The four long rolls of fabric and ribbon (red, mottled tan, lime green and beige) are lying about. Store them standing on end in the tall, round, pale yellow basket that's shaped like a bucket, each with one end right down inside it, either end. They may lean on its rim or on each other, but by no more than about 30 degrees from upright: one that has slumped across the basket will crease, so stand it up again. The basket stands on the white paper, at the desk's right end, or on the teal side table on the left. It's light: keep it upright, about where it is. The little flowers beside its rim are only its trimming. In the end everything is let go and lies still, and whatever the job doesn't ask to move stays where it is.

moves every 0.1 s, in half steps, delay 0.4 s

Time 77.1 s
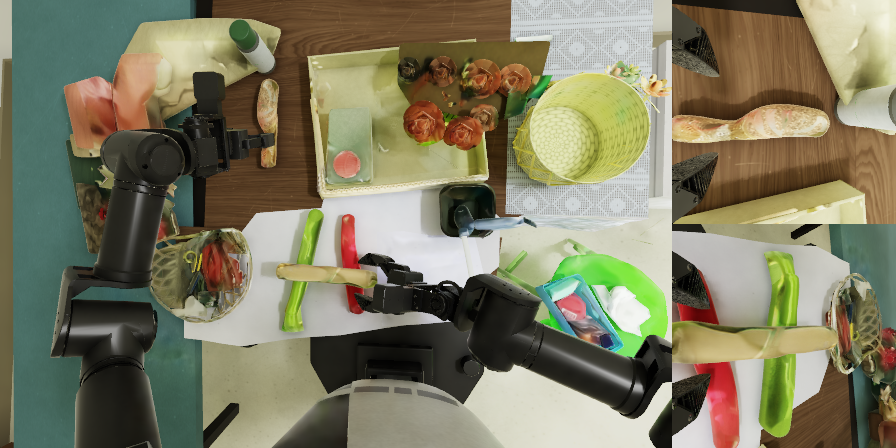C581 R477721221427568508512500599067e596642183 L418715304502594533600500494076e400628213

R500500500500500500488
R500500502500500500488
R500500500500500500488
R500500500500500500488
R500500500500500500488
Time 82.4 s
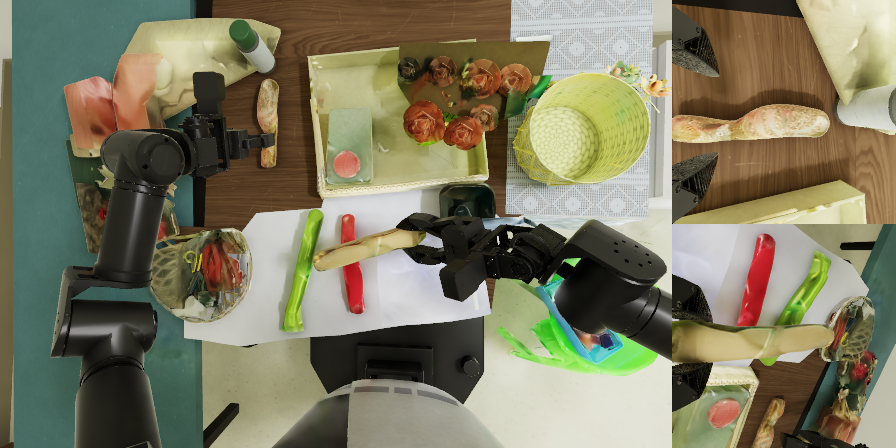C581 R503694246427568509478464591037e616619193 L418715304502594533600500494076e400628213

R523488521508496498500
R519490519506496496500
R519488519508496498500
R521488519510496498500
R527490521510496496500
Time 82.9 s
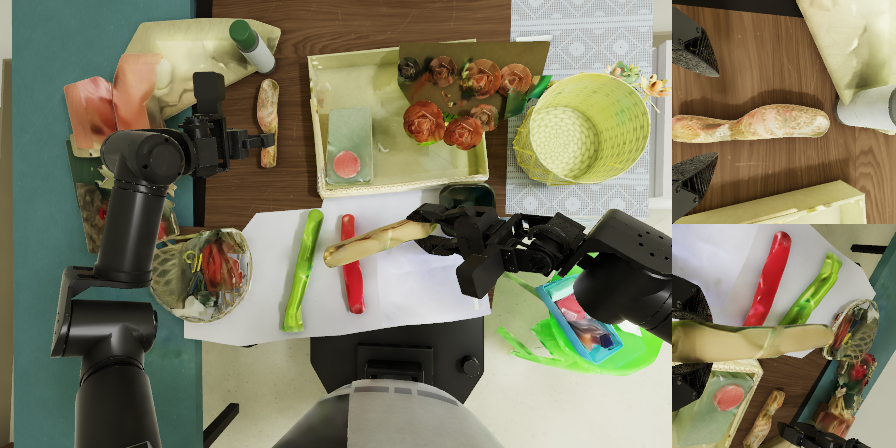C581 R508691251427568510473458586037e618616193 L418715304502594533600500494076e400628213

R523488521508496498500
R523488521508496498500
R525488521510494498500
R525488521510494496500
R521490519506498496500
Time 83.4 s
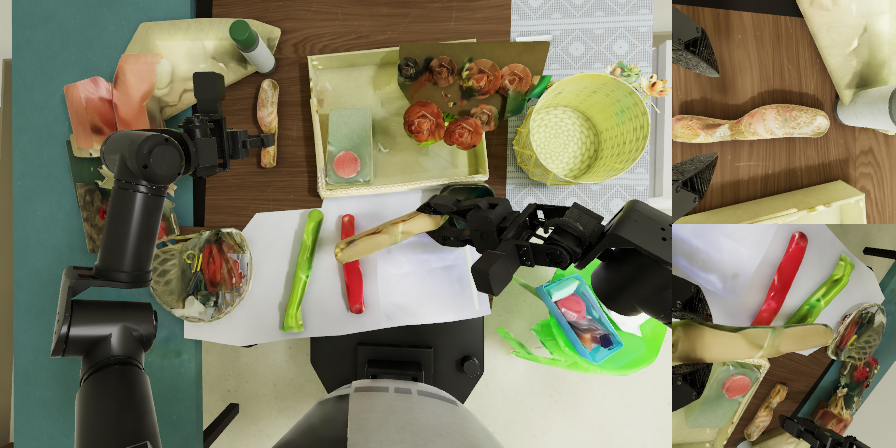C581 R513688255428568512468452582037e620613193 L418715304502594533600500494076e400628213

R519488517508498498500
R521488517508496498500
R525488519508496498500
R525488521510496498500
R525490521510496496500
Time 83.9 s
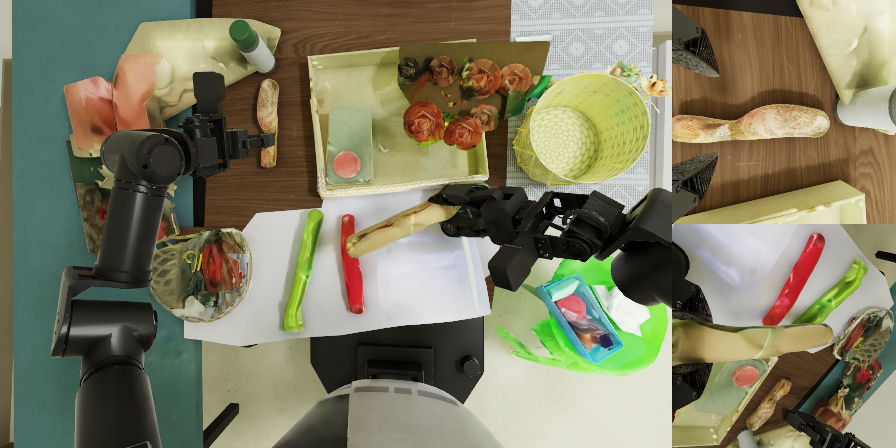C581 R518686259429569514464447577037e621610193 L418715304502594533600500494076e400628213

R525488521510496496500
R523486521510496498500
R521490517508498498500
R521490517506498496500
R523488517508496496500
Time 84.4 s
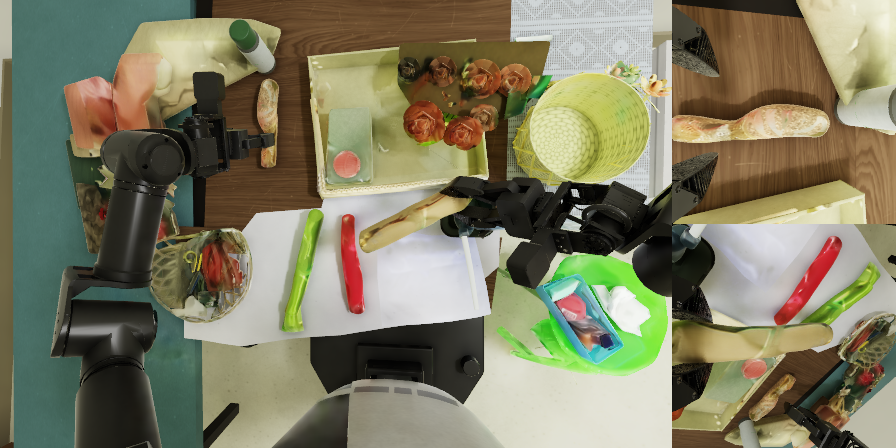C581 R523683263429569516460442571037e623607193 L418715304502594533600500494076e400628213

R525486521510496498500
R525488521510496498500
R525488521510496496500
R525488519510496496500
R525486519508496496500
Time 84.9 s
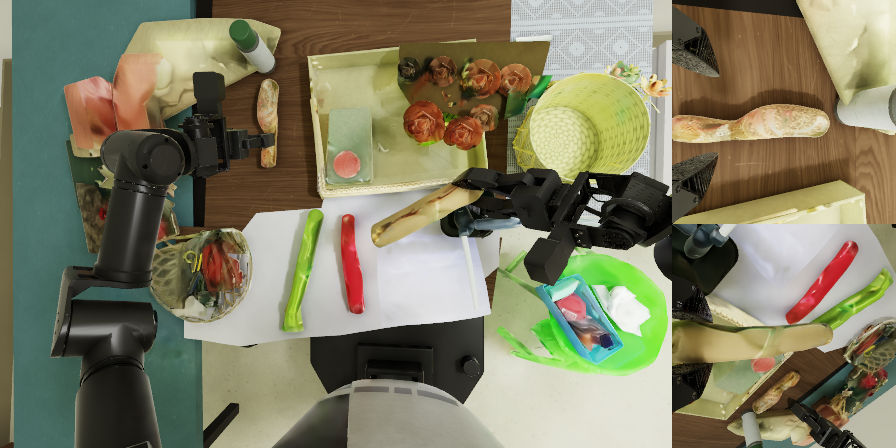C581 R528680267430569519456438565037e624605193 L418715304502594533600500494076e400628213

R521490517506498498500
R521488517508498498500
R523490517510496496500
R525488519510496496500e502500496
R525486519510498496500
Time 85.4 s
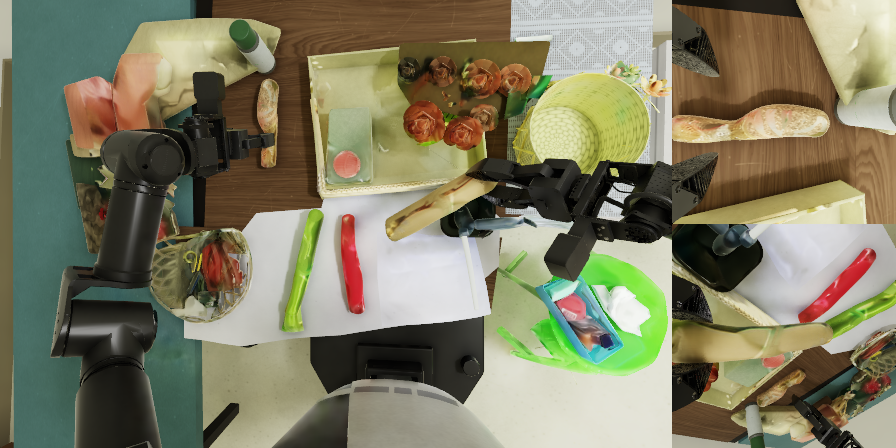C581 R534678271431569521452434558037e624603193 L418715304502594533600500494076e400628213

R523490517508498498500
R523490515508496498500
R525490519510496496500
R519488517508498496500
R521490515506498496500
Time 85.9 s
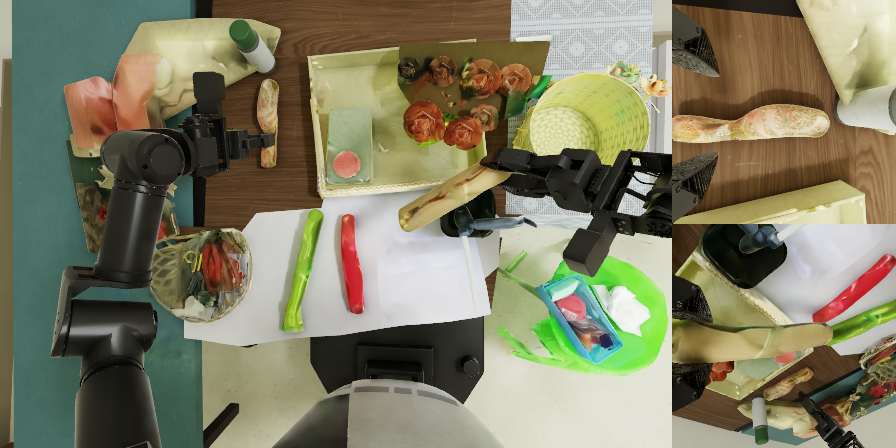C581 R539675275432569524449431551037e625602193 L418715304502594533600500494076e400628213

R523488515508496496500
R527488519510498496500
R525486519510498496500
R525488517510496496500
R525486519510496496500
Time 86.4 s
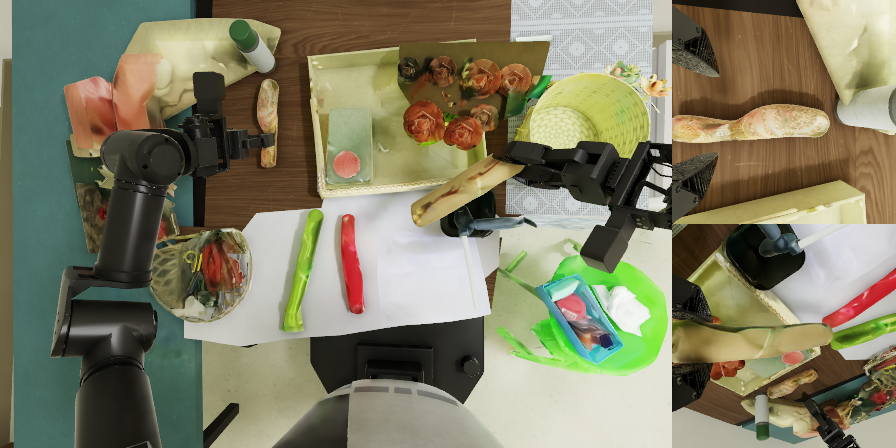C581 R544673278433569527445429544037e625601193 L418715304502594533600500494076e400628213

R527488519508498496500
R519488515506498498500
R519490515508498498500
R523488515510498496500
R527488515508498494500
